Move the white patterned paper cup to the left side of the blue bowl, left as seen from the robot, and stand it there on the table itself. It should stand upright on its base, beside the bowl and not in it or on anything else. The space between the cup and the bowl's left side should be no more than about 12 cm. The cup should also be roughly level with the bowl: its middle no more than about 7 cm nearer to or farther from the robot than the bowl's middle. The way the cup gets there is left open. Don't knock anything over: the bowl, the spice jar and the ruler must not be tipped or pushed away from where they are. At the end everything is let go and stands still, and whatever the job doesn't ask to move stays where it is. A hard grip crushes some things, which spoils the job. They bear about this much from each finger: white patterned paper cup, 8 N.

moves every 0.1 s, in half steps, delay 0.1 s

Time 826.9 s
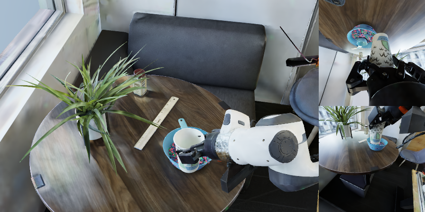C542 R520698422450565557426501433083e671643390

R432504420
R431508424499498504500
R434530441
R436548455499498506500
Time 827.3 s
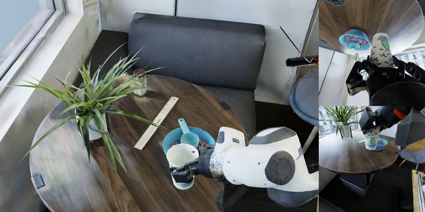C542 R515701410449565555428502431083e666643392

R442550471
R448554484499498504500
R453548490
R459532493499500506500
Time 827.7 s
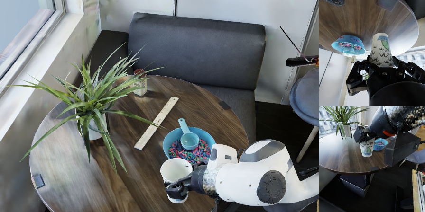C542 R512711405448566555429503430083e659644395

R462526494499500508500
R467522493499500508500
R469516491499498508500
R473516492499498508500
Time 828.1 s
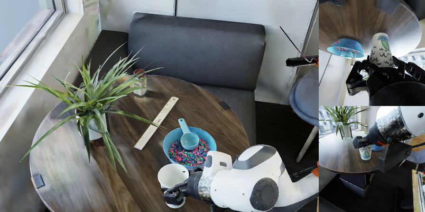C542 R510717406449566555429503430083e655644397

R475512490499498508500
R475508490497498508500
R477508490497498508500
R477508490499498508500
